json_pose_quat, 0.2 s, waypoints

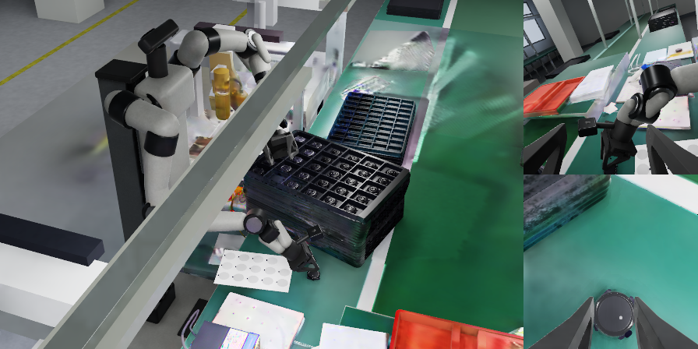R 519 -106 50, 60 37 -71, 53 -85 0, 31. L 357 44 309, 34 -94 0, -88 -32 -35, 59. Camera 836 -1455 1327, -28 78 -56, 94 34 0
{"right": {"position": [0.519, -0.106, 0.050], "rotation": [0.104, -0.888, -0.257, -0.368], "gripper": 0.031}, "left": {"position": [0.357, 0.044, 0.309], "rotation": [0.299, 0.498, -0.503, 0.640], "gripper": 0.059}}

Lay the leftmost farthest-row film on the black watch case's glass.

{"right": {"position": [0.521, -0.104, 0.053], "rotation": [0.107, -0.885, -0.261, -0.370], "gripper": 0.026}, "left": {"rotation": [0.298, 0.499, -0.503, 0.640], "gripper": 0.060}}
